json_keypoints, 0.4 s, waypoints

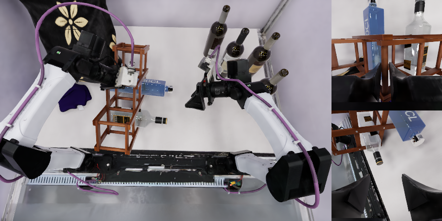R 241 -119 183, 16 87 -46, 75 -41 -52, 67. L 281 138 219, 11 -59 -80, -97 11 -21, 12. Camera -32 -23 830, 33 0 -94, 1 -100 0
{"right": {"points": [222.0, -223.8, 239.0, 208.1, -101.2, 206.0, 273.7, -137.1, 160.8]}, "left": {"points": [267.6, 209.6, 314.2, 264.9, 140.0, 215.2, 296.2, 136.5, 222.0]}}

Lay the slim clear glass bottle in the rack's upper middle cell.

{"right": {"points": [259.1, -307.9, 375.1, 267.6, -215.1, 287.9, 334.4, -269.8, 279.3]}, "left": {"points": [267.7, 209.6, 314.3, 271.0, 139.4, 216.6, 290.5, 137.3, 220.8]}}
